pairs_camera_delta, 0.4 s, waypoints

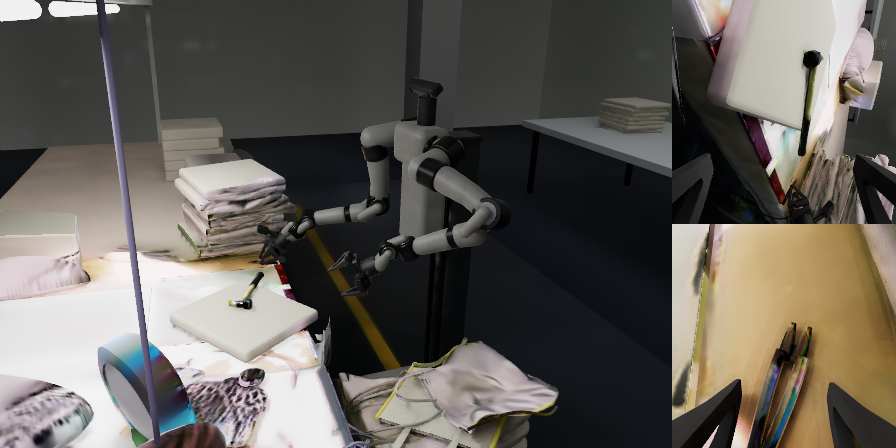R -292 141 2346, -73 68 11, -18 -34 92, 55. L 7 179 1838, -88 41 23, -46 -85 -27, 90. Camera 942, 0 -94 -34

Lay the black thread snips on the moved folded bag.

R: position x=+4 y=+3 z=+1 rotation rx=+0.0 ry=-0.1 rz=-0.9 grip=-18 | L: position x=+0 y=+0 z=+0 grip=+1
